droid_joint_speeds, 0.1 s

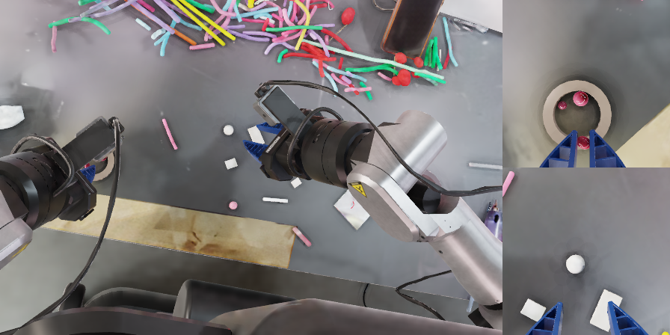R joints -26 -19 47 -98 153 -68 85, 321 36 55, 24 40 -88, 86 -51 0, 31. L joints 24 69 -22 -122 -139 -32 -87, 216 287 63, 37 -29 -88, -61 -80 1, 8. Camera 100 233 855, 20 -23 -95, 16 -95 27

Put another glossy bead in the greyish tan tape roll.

[-0.06, 0.07, 0.02, 0.14, 0.00, 0.06, -0.02, 0.68, -0.02, 0.02, -0.01, 0.10, 0.09, 0.10, 0.04, 0.96]
